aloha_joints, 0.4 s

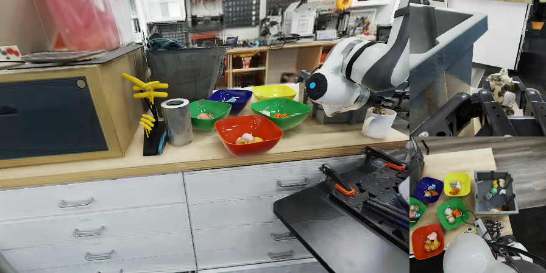R joints -6 9 4 -162 -87 107 -10, 277 -232 124, -3 -95 -31, -100 3 -1, 31. Camera -98 578 398, 82 -33 -47, -41 -91 -7
[-0.099, 0.165, 0.074, -2.832, -1.518, 1.867, -0.166, 0.35]

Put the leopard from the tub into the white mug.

[-0.111, 0.229, 0.062, -2.793, -1.529, 1.872, -0.147, 0.00]
